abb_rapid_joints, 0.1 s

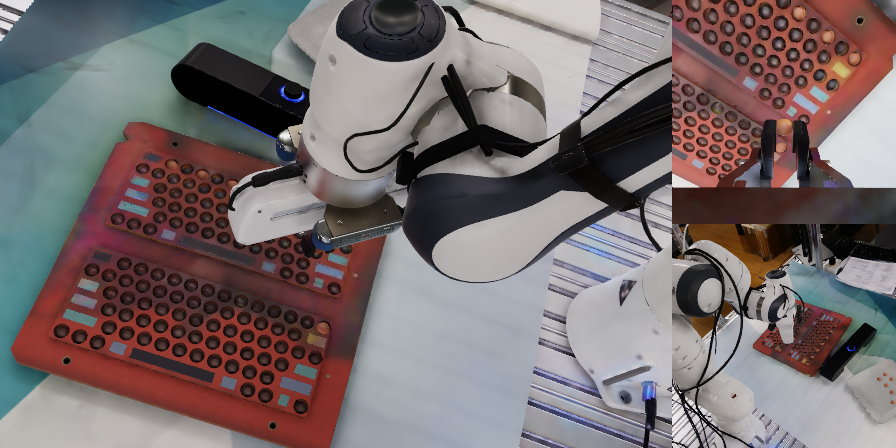R joints 7 -3 5 -155 0 152 107, 400 83 105, 0 1 -100, -77 -63 0, 14. Camera 385 415 733, 1 -50 -87, -93 -31 18
MoveAbsJ [6.6,-2.6,5.1,-154.8,0.4,151.8,106.5], vmax, fine, tool0;
g_MoveTo 14.2;

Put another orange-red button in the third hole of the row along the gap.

MoveAbsJ [9.1,1.2,8.1,-154.1,-1.4,154.9,115.0], vmax, fine, tool0;
g_MoveTo 10.1;
